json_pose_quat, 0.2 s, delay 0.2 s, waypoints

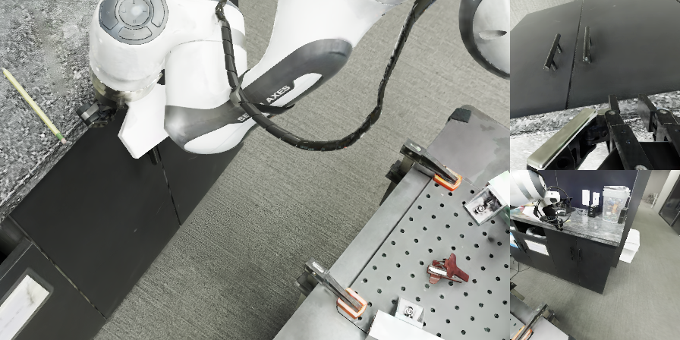R 729 168 14, 37 -2 -93, 7 100 1, 28. Camera 226 407 817, 30 -34 -89, -74 -67 0
{"arm": {"position": [0.729, 0.168, 0.014], "rotation": [0.189, 0.037, 0.981, -0.001], "gripper": 0.028}}

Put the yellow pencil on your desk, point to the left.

{"arm": {"position": [0.731, 0.191, 0.058], "rotation": [0.185, 0.028, 0.982, -0.007]}}
